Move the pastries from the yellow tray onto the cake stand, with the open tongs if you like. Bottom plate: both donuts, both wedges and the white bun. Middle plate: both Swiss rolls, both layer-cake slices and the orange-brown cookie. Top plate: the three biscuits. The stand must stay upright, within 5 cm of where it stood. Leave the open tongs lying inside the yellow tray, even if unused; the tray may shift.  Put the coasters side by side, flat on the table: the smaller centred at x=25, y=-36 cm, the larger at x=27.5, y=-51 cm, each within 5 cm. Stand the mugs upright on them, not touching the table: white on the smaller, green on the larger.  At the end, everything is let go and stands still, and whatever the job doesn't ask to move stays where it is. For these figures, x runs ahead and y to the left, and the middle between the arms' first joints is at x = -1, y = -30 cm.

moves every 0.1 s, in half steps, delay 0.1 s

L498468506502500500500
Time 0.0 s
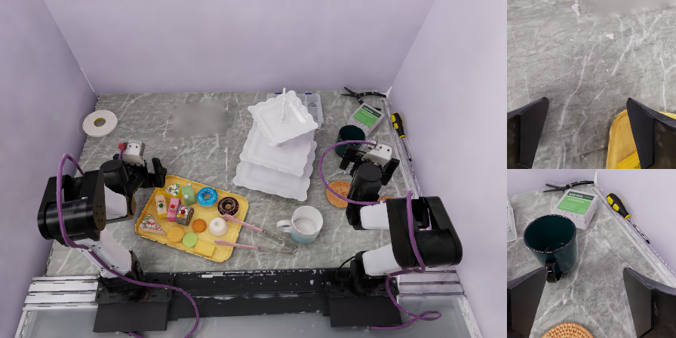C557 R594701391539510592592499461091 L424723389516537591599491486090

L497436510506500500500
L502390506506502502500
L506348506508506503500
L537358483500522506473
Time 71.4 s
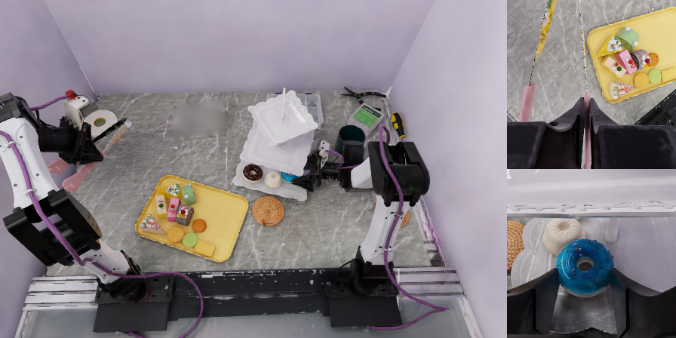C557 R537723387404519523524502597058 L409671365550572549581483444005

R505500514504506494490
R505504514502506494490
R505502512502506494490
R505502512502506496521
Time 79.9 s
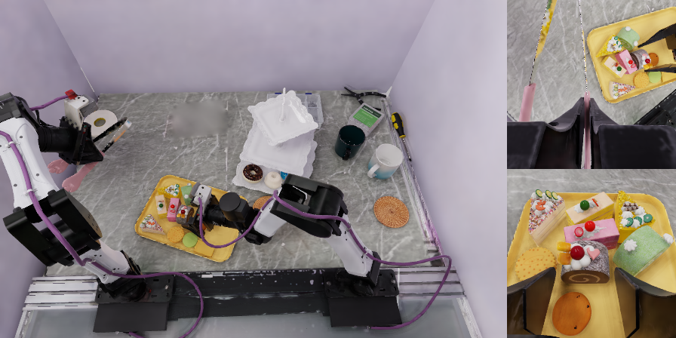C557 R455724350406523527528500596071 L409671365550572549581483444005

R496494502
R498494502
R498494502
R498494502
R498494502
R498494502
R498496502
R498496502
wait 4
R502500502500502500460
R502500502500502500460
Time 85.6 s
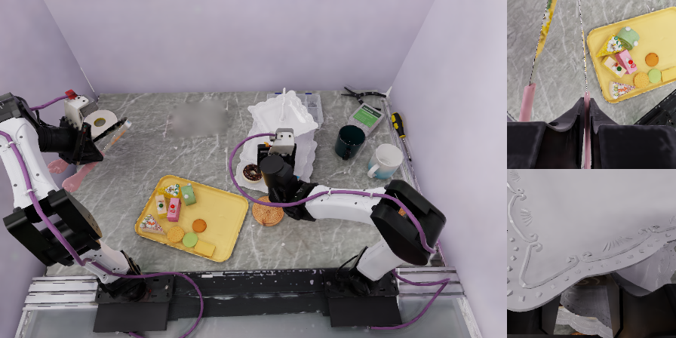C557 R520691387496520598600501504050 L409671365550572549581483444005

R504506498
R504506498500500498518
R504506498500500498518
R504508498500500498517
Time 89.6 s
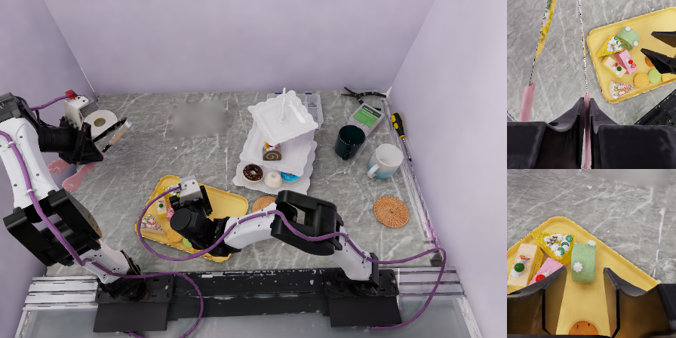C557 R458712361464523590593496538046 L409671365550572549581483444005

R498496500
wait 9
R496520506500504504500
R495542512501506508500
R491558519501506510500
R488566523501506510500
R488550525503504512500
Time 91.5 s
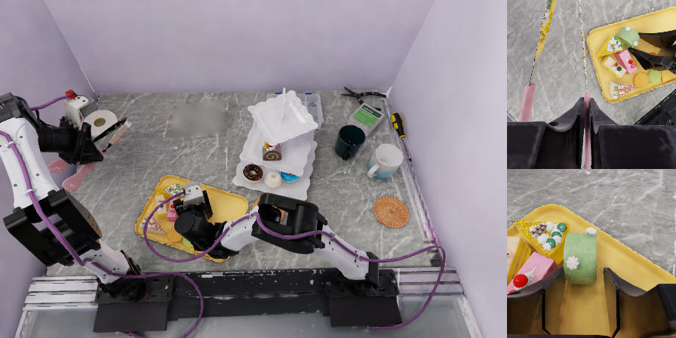C557 R457724365465521591593500536046 L409671365550572549581483444005

R490496501
R492500501
R494502502
R496504502
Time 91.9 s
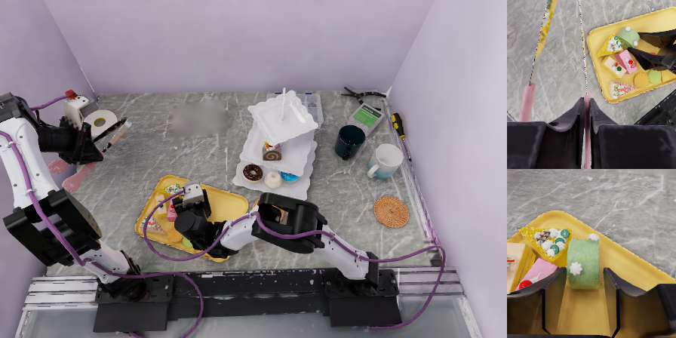C557 R456723365464519591593502536046 L409671365550572549581483444005

R498506502
R500504500
hold
hold
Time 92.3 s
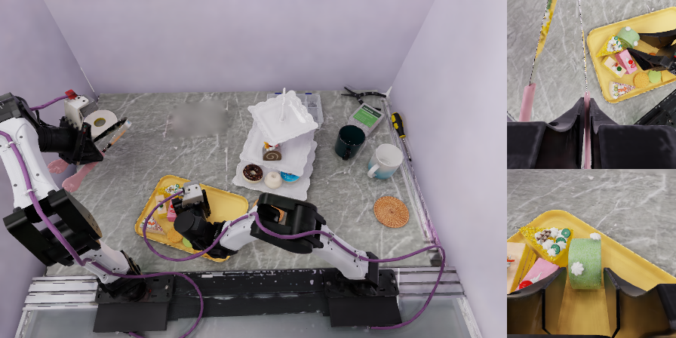C557 R455723365464519591593502536046 L409671365550572549581483444005

hold
R500498500500500502460
R500498500500500502460
R500498500500500502466
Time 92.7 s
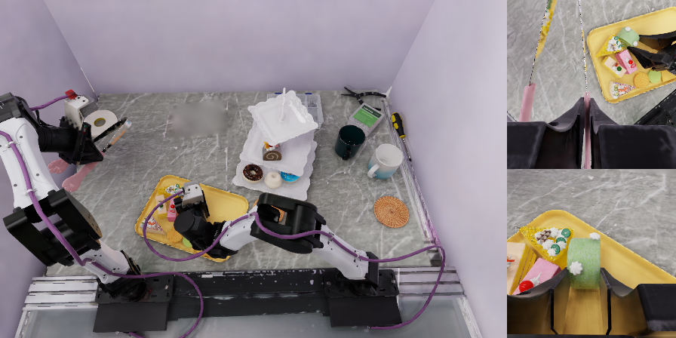C557 R455723365464519591593502536033 L409671365550572549581483444005

R500498500500500502469
R500498500500500500470
R500500500500500500470
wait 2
R500460498500500502490
R500422496
R513374491500508504490
R523326486500516506490
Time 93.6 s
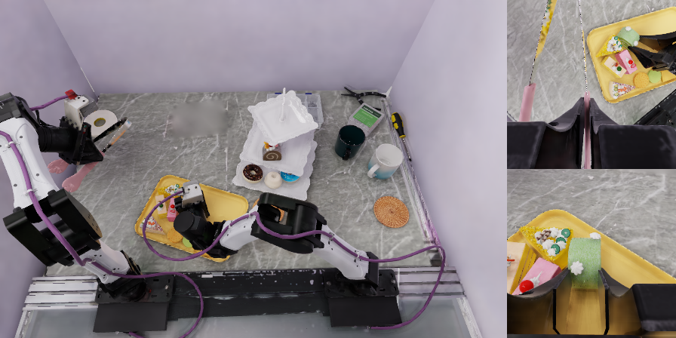C557 R456720365465520591593501536031 L409671365550572549581482444005

R547316487499532508490
R569334487500546504490
R593382489498552496490
R611426490497552486490
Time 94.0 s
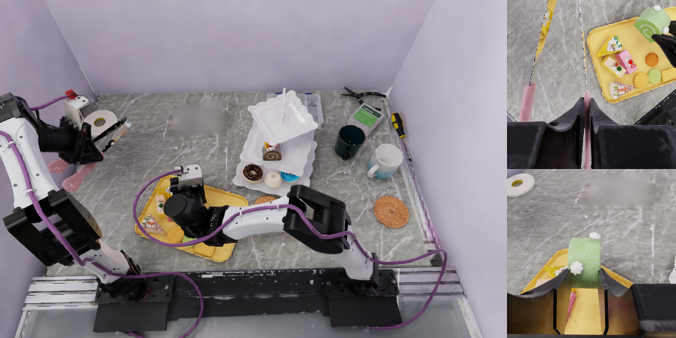C557 R458694366474518595596510525030 L409671365550572549581482444005

R626448499495550482490
R634444504497548482490
R634434506501544486490
R634426510503542488490
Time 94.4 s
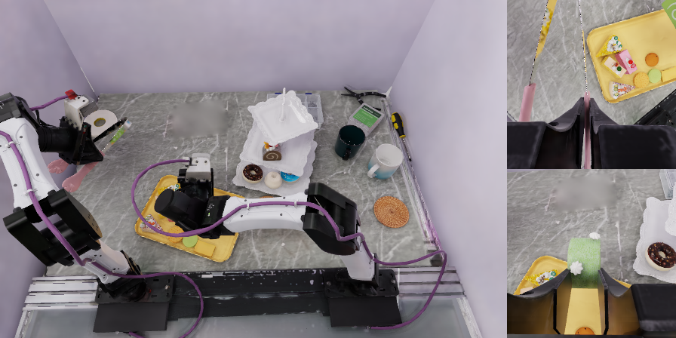C557 R470688365493523597600507505030 L409671365550572549581482444005

R632440511505542486490
R625452515505540484490
R623464515507540482490
R623472515508538478490
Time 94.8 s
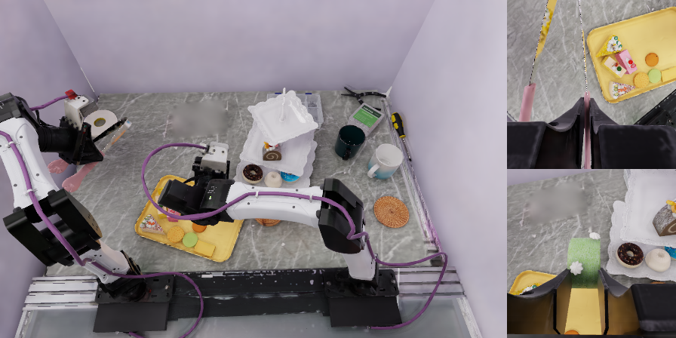C557 R482680367509526596599509488030 L409671365550572549581482444005

R622492533510536477490
R623508551510532475490
R600514553510522477490
R575512545510514479490
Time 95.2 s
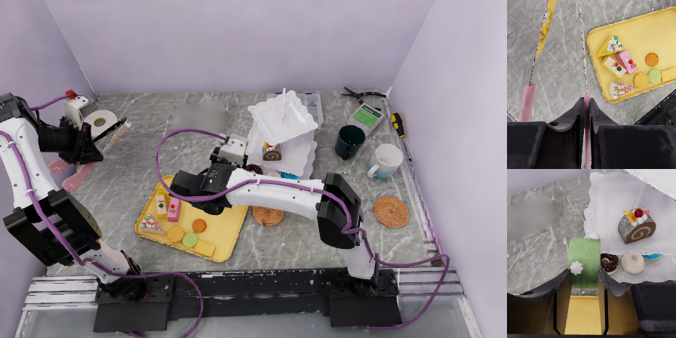C557 R496681373526526593596506471030 L409671365550572549581482444005

R540490531511504489490
R516472523513500493490
R513468515511500493490
R517470509511500491490
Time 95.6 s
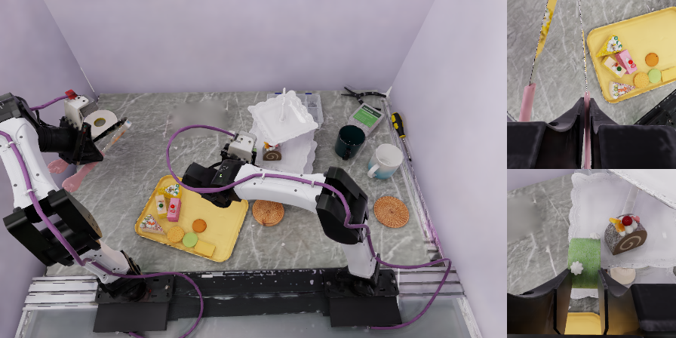C557 R500685378530525592595504468030 L409671365550572549581482444005

R524474504509502487490
R526476500507502486490
R528474498507502486490
R528474498507504486490
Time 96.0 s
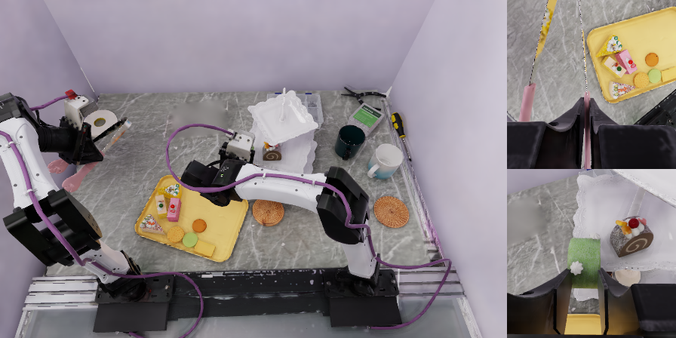C557 R499685379529525593595505469030 L409671365550572549581482444005

R530482506507504488490
R527492516507504490490
R524510528505502492490
R518522535
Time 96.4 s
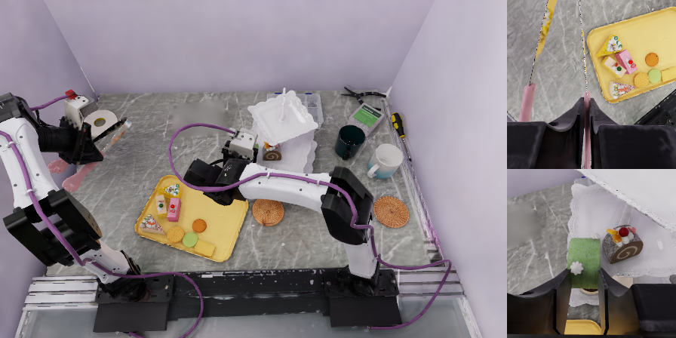C557 R503684380531522593595501468031 L409671365550572549581482444005

R507524537
R500520534
R494518526
R491518519
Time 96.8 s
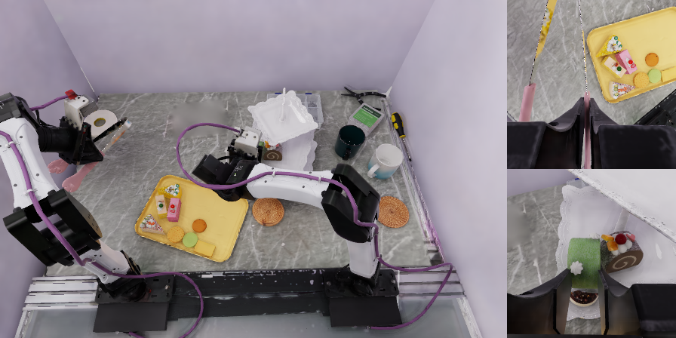C557 R506688385533520592594498467031 L409671365550572549581482444005

R491512511
R489506507500498506490
R490506503
R492506501
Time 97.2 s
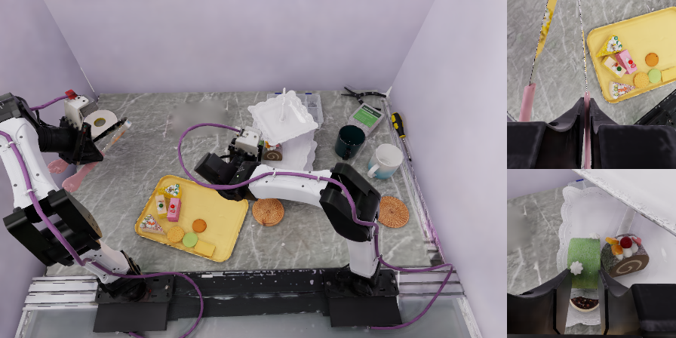C557 R506689387532519593594499467031 L409671365550572549581482444005

R492506501
R492506501
R492506501498498504517
R492506501498498504517
R492506501498498504516
R492506501
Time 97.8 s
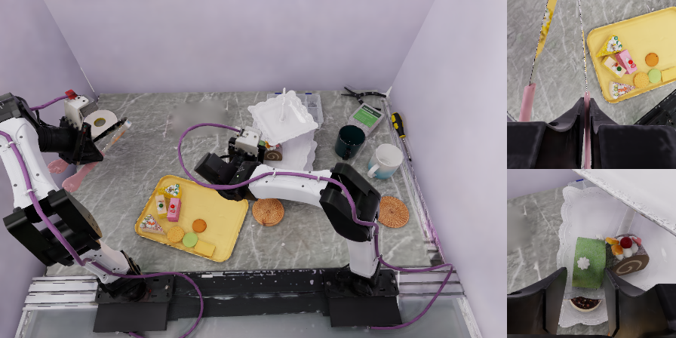C557 R506689387532519593594499467046 L409671365550572549581482444005

R494504502
R494504502
R496502502
hold
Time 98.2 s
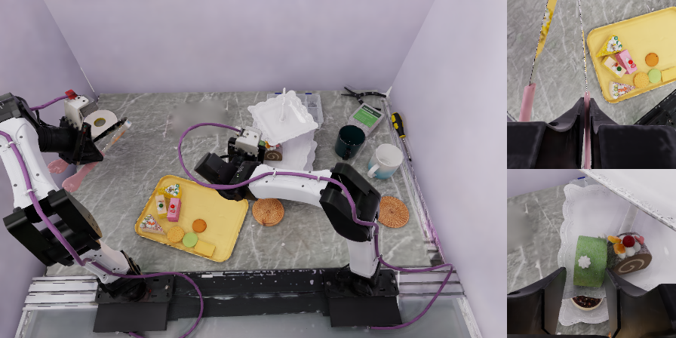C557 R506689387531520593595500468047 L409671365550572549581482444005

hold
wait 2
R494480502502500502500
R490458503504500504500
R488444495
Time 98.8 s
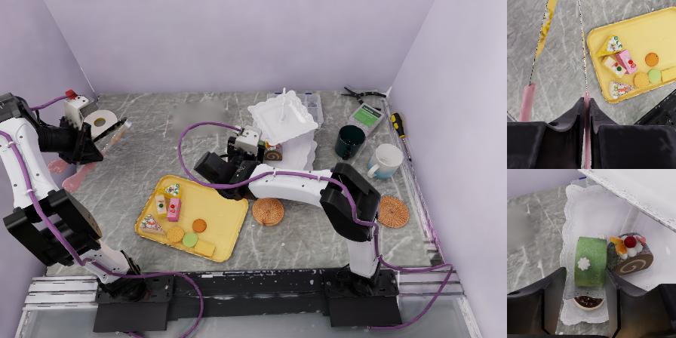C557 R504687387531520593595503468047 L409671365550572549581482444005

R491444483502498500500
R495460464498500494500
R494474445497500488500
R483470423497494488500
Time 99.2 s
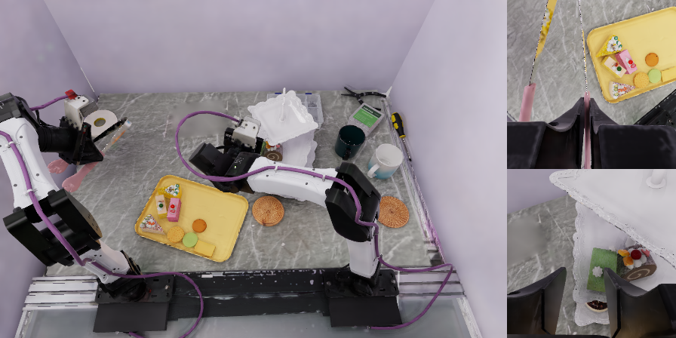C557 R502680387530521593594508468047 L409671365550572549581482444005

R482476409497490484500
R490486411495478482510
R494486421493470483510
R488488439493458487514
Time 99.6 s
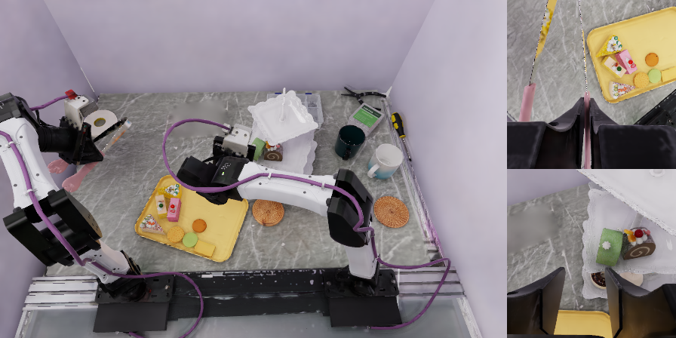C557 R496677376523523594597506475052 L409671365550572549581482444005

R473476452490446495507
R449476462488430499513
R426482469486416499509
R408498465486402495512
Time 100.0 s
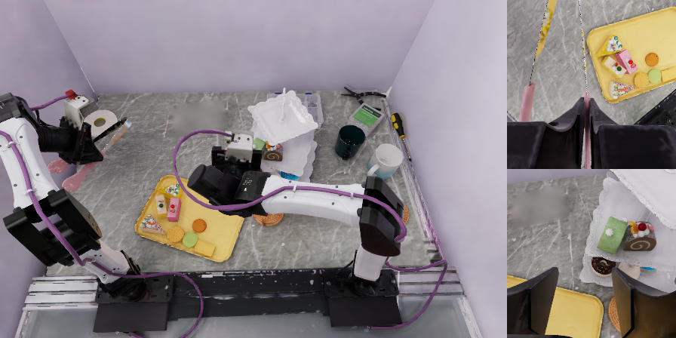C557 R495675369502529596600503497068 L409671365550572549581482444005

R398506463488394493506
R394522462494390494500
R394530462500388496500
R391550458506386500500
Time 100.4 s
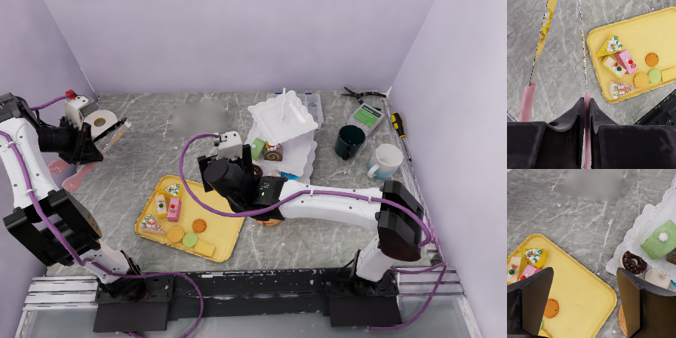C557 R483679365462537585592503540076 L409671365550572549581482444005

R385562452510384505500
R381568449513384513500
R381580447513382515500
R383580450515384519500
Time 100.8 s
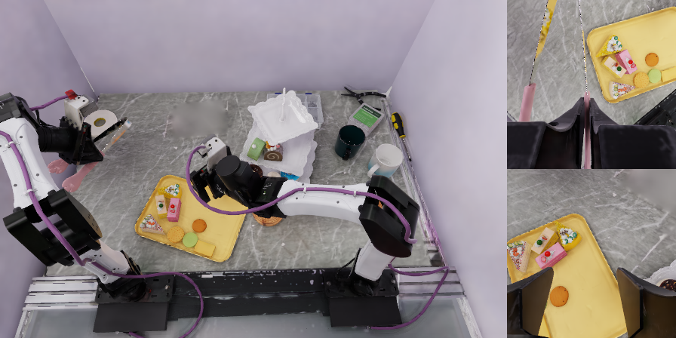C557 R470690362427539557563504578076 L409671365550572549581482444005

R385566452514386525500
R401554455514404525500
R415538458516422527500
R439516462516446525500
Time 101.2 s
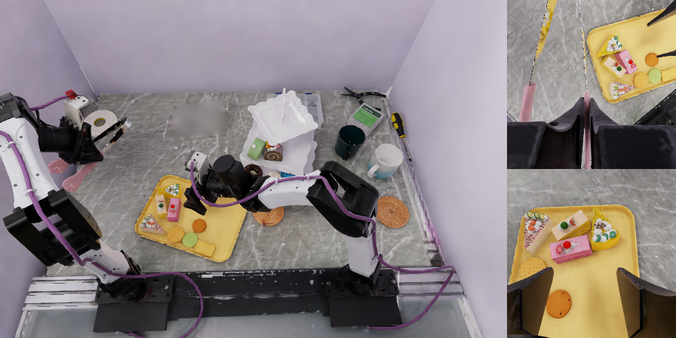C557 R457710359410538520525508597076 L409671365550572549581482444005

R458506465514464523500
R472492474513476519500
R479480480513484517500
R483478483511486513500
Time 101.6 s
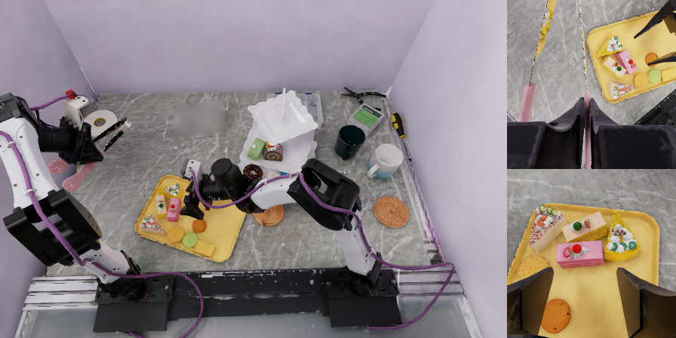C557 R453715357406533507511508599076 L409671365550572549581482444005

R487480485511488511500
R489484483509488509500
R489484483509490509500
R491488485507490509500
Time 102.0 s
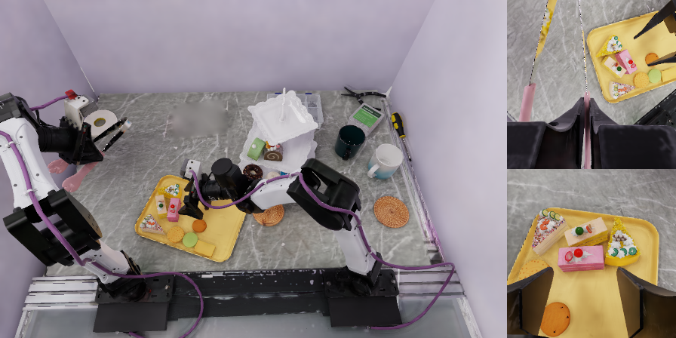C557 R452714357405530506508506599076 L409671365550572549581482444005

R493494487504494504500
R497500488
R501508490
R502508494
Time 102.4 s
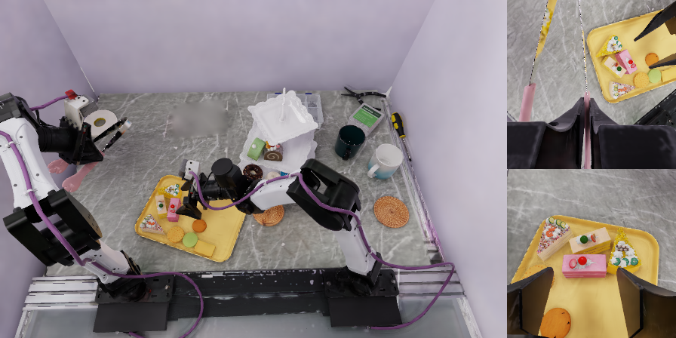C557 R450711355404527504505503600076 L409671365550572549581482444005

R504508498
R506508500
R506508500
R506508500
R504508500
R504506502
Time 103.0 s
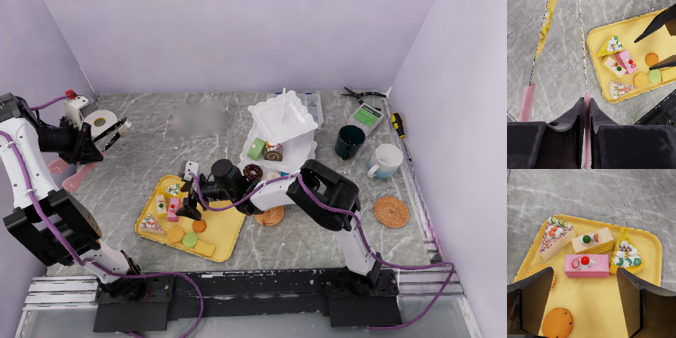C557 R450712355404527503504503600076 L409671365550572549581482444005

R502504502
R502504502
R502504502
R502504502
R502504502
R502504502
R502502502
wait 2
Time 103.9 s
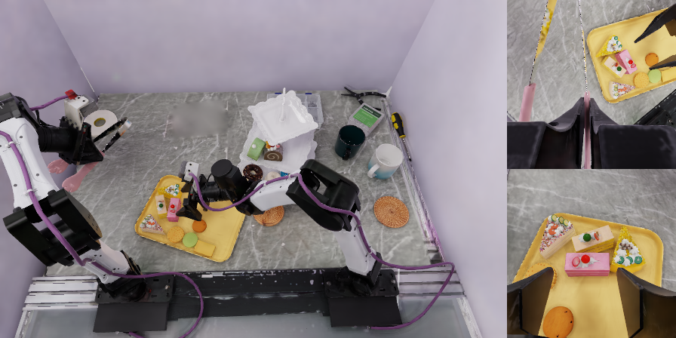C557 R451712355404528503504504600076 L409671365550572549581482444005

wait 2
R498536498
R497570492
R484574497503502508500
R470556500507502517500
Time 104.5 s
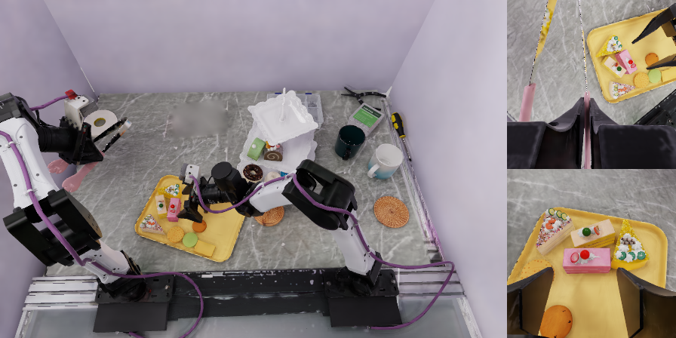C557 R452722354405531503505505600076 L409671365550572549581482444005

R462512503512502525500
R458476505518500529500
R468474504512500523500
R474472504509500517500
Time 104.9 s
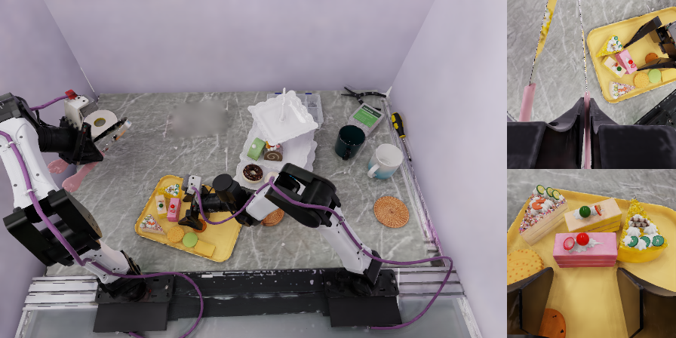C557 R449728354403524505505502600076 L409671365550572549581482444005

R478472502507500513500
R480472503505500510500
R480472503505500510500
R480472503505500510500
R480474503505500510500
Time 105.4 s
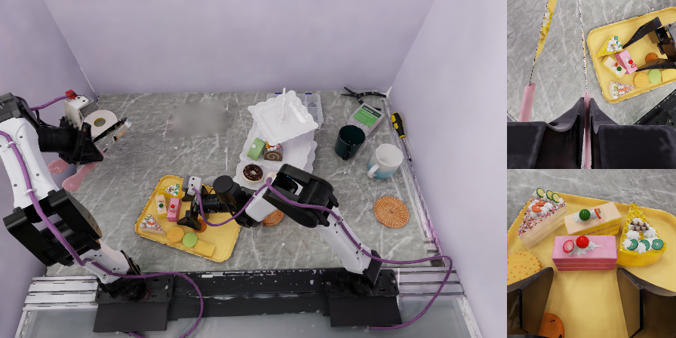C557 R448727354403523505505501600076 L409671365550572549581482444005

R486478503503500508500
R492488501
hold
hold
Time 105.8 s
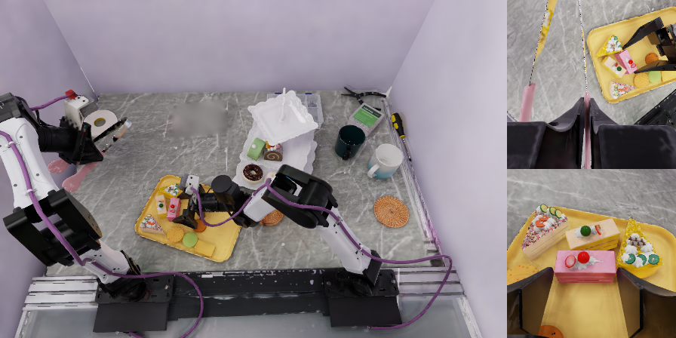C557 R446724354402518505505499600076 L409671365550572549581482444005

hold
hold
R502502500500500498460
R502502500500500498460
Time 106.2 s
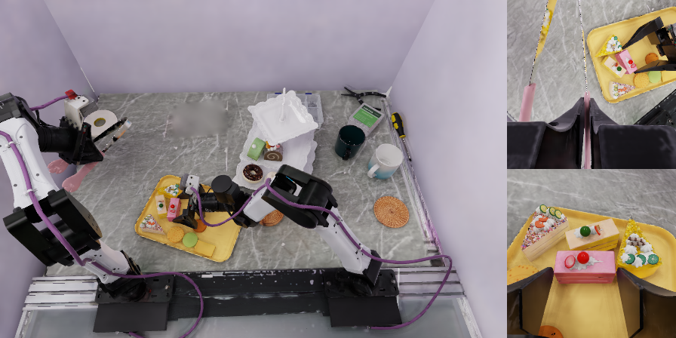C557 R446724355402518505505499600071 L409671365550572549581482444005

R502502500500500498460
R502502500500500498460
R502502500500500498460
R502502500500500498460
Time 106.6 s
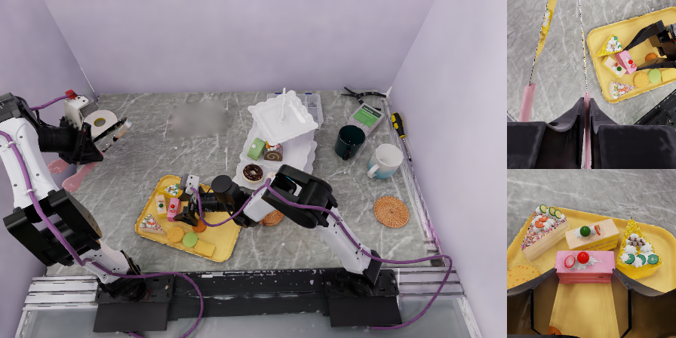C557 R446724355402518505505499600061 L409671365550572549581482444005

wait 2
R508472499
R512440497
R547408489499498490490
R579376484499496486490
R618372474499494482490
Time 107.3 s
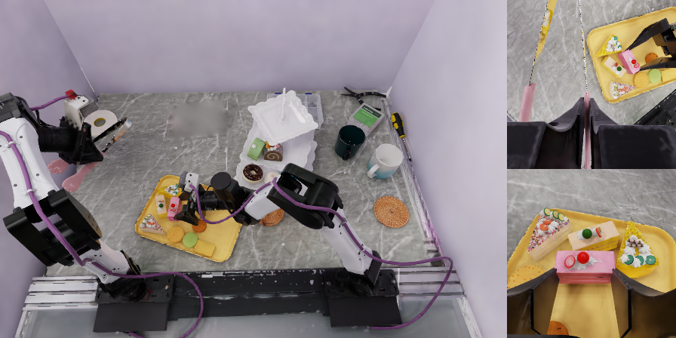C557 R448719353403522505505501600061 L409671365550572549581482444005

R640388470500492478490
R661430463498490470490
R670464452495488462490
R674480446491488457490
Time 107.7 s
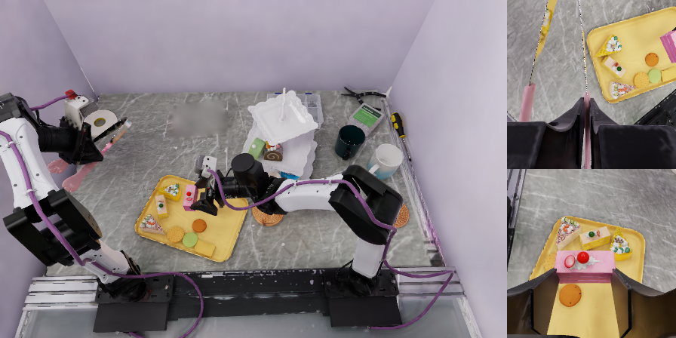C557 R466695351404526506505497600061 L409671365550572549581482444005

R676484446491488457490
R677472459493492463490
R675466468492496465490
R678478477490502467490
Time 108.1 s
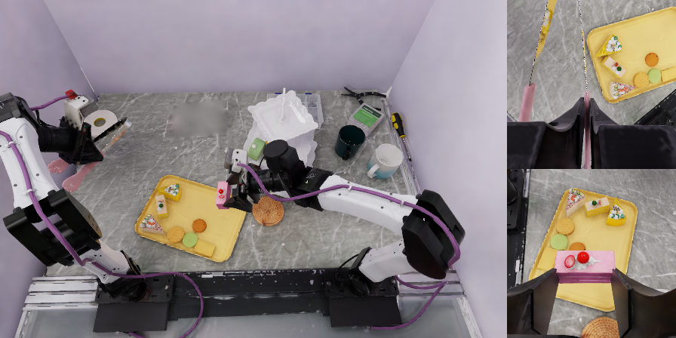C557 R490684348408539506505495600061 L409671365550572549581482444005

R678484483488508471490
R677488495488514477490
R674490500485518481490
R668496512487522487490
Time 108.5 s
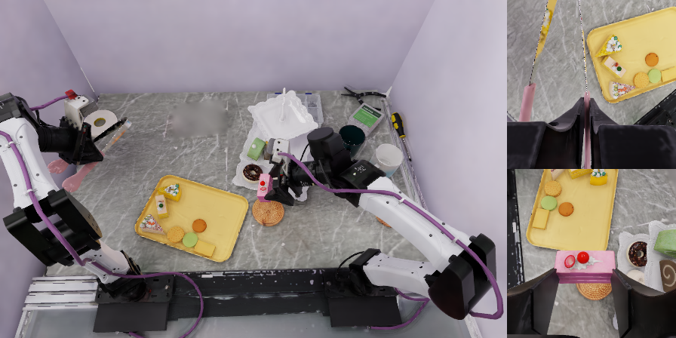C557 R517678351415549517517494598061 L409671365550572549581482444005

R661502520486524493490
R648518537488524503490
R633526554491522513490
R590522589500502530490
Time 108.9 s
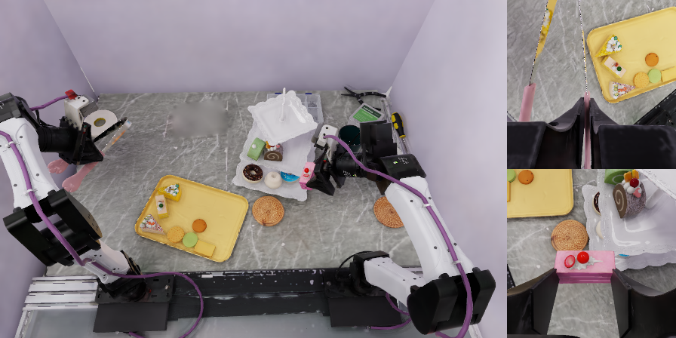C557 R545678361424555535540496592061 L409671365550572549581482444005

R554508618513486543490
R506492641522464554490
R479478651532454560490
R450468617532448556490
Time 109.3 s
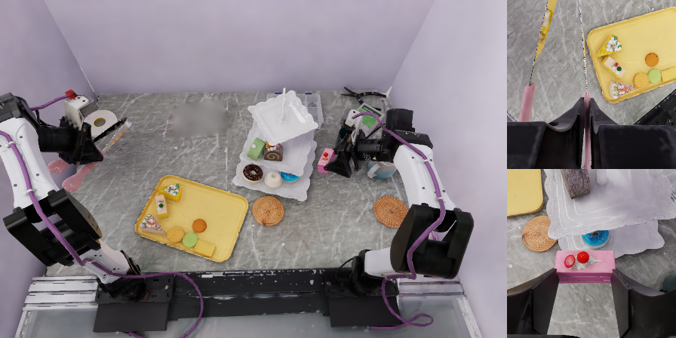C557 R557685380418546534541506591061 L409671365550572549581482444005

R430472581528446550490
R424482531519452537490
R418490498510458529490
R443486480502472522490
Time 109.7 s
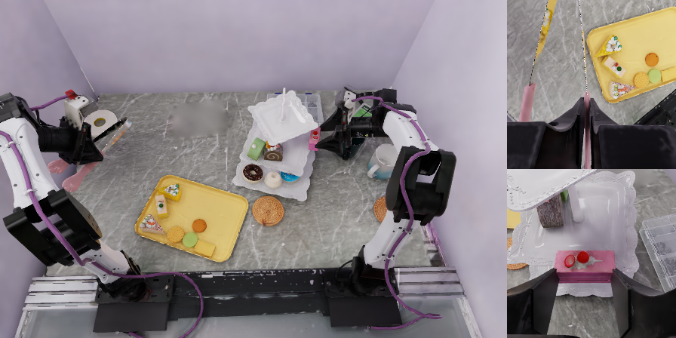C557 R550686397406529518519499598061 L409671365550572549581482444005

R468482478499484520490
R483478481497492518490
R489480481495496518490
R489482483493496518490
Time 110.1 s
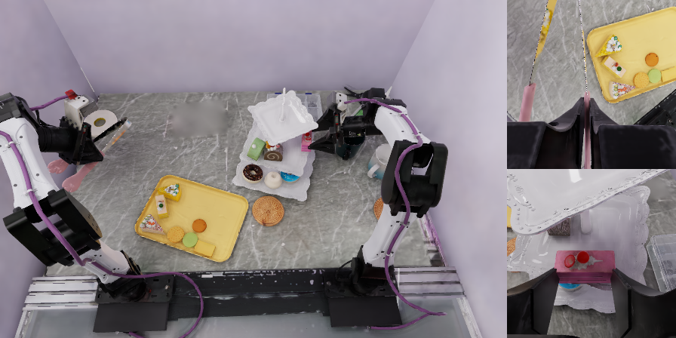C557 R546687396405528511511496599061 L409671365550572549581482444005

R489482483493498518490
R481490481493498516490
R475500480495500512490
R467516484495500508490
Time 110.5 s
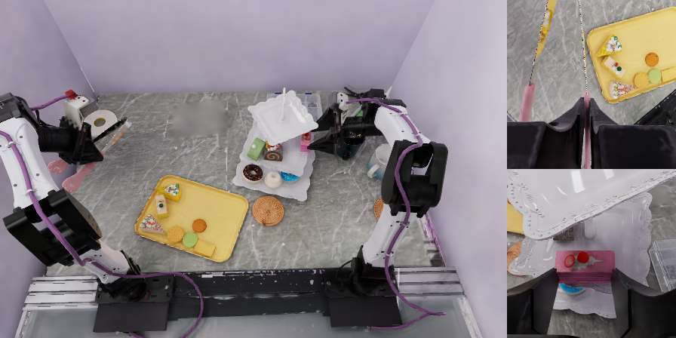C557 R545686395403524510510498599061 L409671365550572549581482444005

R459518491
R458510505504500504490
R465508514508502505490
R475508516506502502490
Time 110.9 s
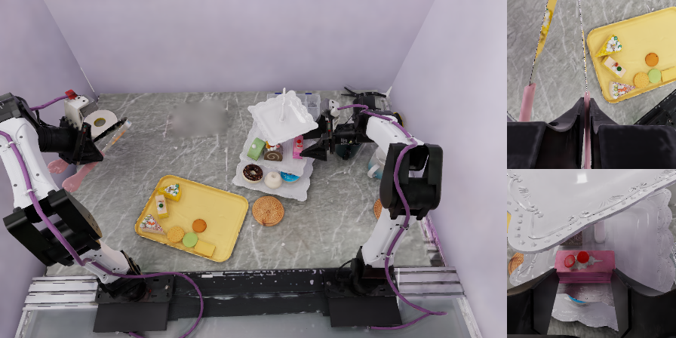C557 R539691393403522508509502600061 L409671365550572549581482444005

R481508517506502502490
R489504513
R493508508
R496508502
